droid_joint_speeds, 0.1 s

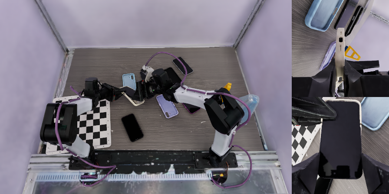R joints 41 105 65 6 -22 22, 320 68 108, 34 79 -52, 62 -60 -51, 72. L joints -4 91 37 14 34 -80, 355 154 89, 59 -61 -53, 54 -19 82, 11. Camera -162 16 953, 48 1 -87, -1 -100 -2

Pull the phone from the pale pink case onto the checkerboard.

[0.18, 0.40, 0.48, -0.04, 0.14, 0.10, 0.35, 0.48, 0.16, 0.15, -0.24, 0.38, 0.49, 1.00]
